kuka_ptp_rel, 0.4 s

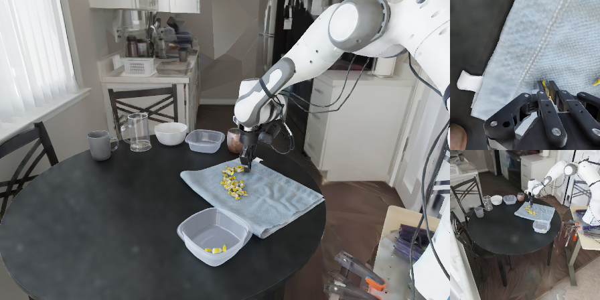R joints -34 52 10 -89 -12 140 -29, 624 -299 24, -1 -1 -100, -19 98 -1, 14. Camera 152 589 550, 50 -76 -41, -83 -55 2

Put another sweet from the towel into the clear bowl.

PTP_REL {A1 -0.32, A2 -3.71, A3 0.50, A4 -2.32, A5 0.41, A6 -1.40, A7 0.03}
GRIP(0.0)
